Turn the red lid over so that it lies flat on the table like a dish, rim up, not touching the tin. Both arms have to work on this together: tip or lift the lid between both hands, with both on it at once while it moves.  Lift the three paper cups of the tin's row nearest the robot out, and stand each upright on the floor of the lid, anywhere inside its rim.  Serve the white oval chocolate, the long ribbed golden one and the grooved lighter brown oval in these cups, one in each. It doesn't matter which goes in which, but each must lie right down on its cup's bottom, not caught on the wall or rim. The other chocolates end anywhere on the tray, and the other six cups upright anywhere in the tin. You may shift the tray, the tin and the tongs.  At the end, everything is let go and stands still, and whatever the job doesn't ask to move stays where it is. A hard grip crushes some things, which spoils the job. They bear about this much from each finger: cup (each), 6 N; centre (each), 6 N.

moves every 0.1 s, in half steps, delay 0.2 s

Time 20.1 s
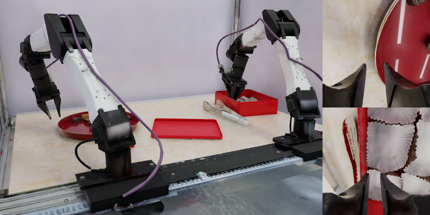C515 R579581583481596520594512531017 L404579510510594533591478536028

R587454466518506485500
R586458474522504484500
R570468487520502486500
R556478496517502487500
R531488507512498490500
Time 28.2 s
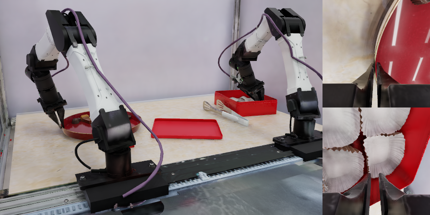C515 R609583575543586527584451521013 L410587507510594534587475542004

R503536507494498499500 L524502438499422506497
R501538506492498498500 L525502444499420506497
R502538502492498498500 L523502454500422508497
R500532502492498498500 L527502463500424508497
R499524504 L520500474500432510497
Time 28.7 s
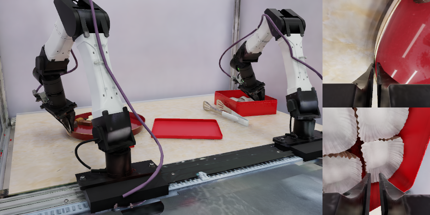C515 R610585576543586528584450520013 L421587495502594534567473569004

R499522504 L515502481500440510497
R499522504 L501500488502450511497
R499522504 L492502492502458511497
R499520504 L481500494502468511497
R499510506 L476500497501476513497
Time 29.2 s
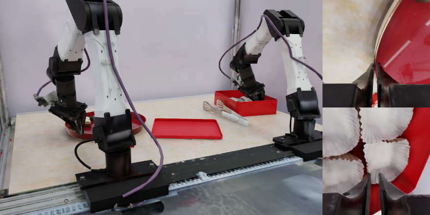C515 R610587576544586526584450522013 L431587489492595531541475587004

R498500508 L476500497501482513497
R496494509 L476500497501484513497
R497496505 L476500497501486513525
L477500495501486513525
L480500496502490511521
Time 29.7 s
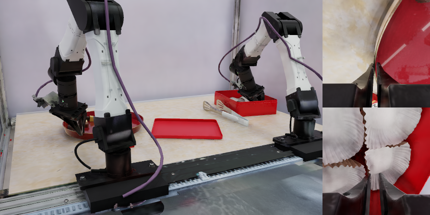C515 R611589576544586525584450523013 L431588489490595530535475590005

L489504493501494506500
L495510493
L500510492
L501506494
L503506495
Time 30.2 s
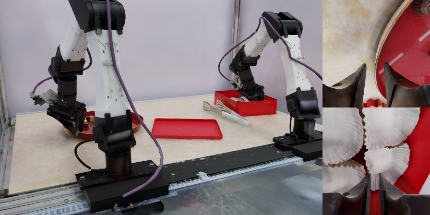C515 R611589577544586526584450523013 L428587489482593532531475592028

L505506497
L504490493
L500472490
L500440490499516506500
L502408492501528515500
L485394548505552532510
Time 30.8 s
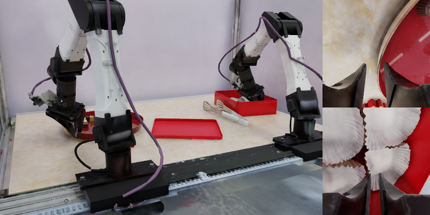C515 R610589577544586526584450523013 L427587488482594530530476592028

L469400595508568547510
L457434640504580554508
L456468660502586558500
L452490651500576553500
L449488638503568550500
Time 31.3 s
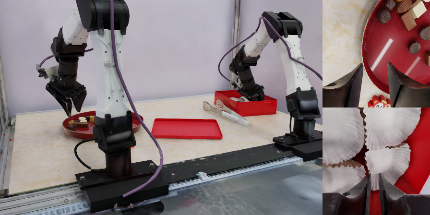C515 R610589577544586526584451523013 L424571497474588541555479581037

L458476607505552540500
L466470587509540533500
L479474559507526522500
L489480541505516515500
L495484532504512509500
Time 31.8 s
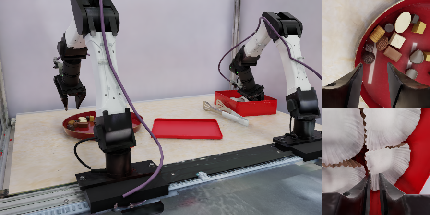C515 R610589577544586526584451523013 L417572517471582550584496555037

L497484530505508507500
L500484529507508508500
L500486529507506506500
L501488525505506505500
L498492518
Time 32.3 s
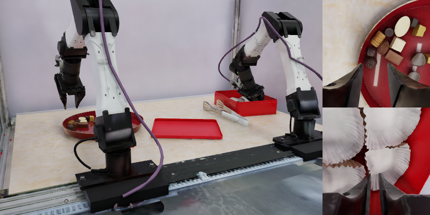C515 R610589577544586526584451523013 L416571519470580552587500550037

L498496510
hold
hold
hold
hold
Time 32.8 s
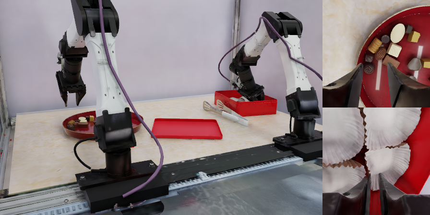C515 R610589577544586525584451523013 L415570522469578554588501548037

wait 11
R498500500
R496502499
R496502499502500500493
R496502499500500500493
R496502499
R495500503
R495490505
R495480505
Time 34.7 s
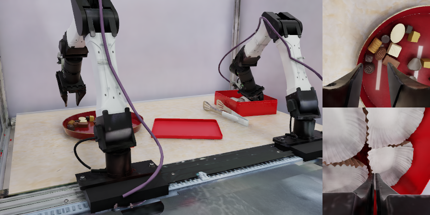C515 R611589576544586525584451523002 L415570522469578554588501548037

R490462508
R488442510
R484410515
R482386518506500501500
R479366514506500501500
R478356505
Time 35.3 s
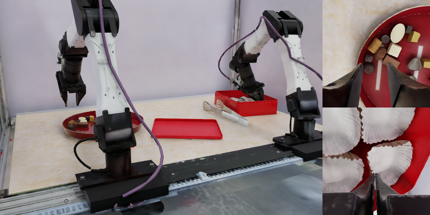C515 R610584577544587524584451524002 L415570522469578554588501548037

R450388468500484500500
R420424435498466500500
R388468397495448497500
R368496383495436497500
R364512386497432497500
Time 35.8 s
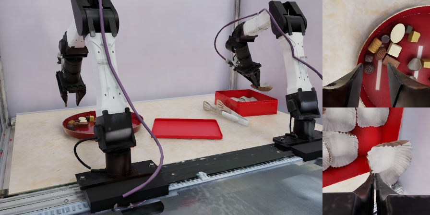C515 R602563575540586531582451529002 L415570522469578554588501548037

R361518397500430500500
R357516407503432503500
R354514408505432503500
R353516404505432505500
R354516400505434505500
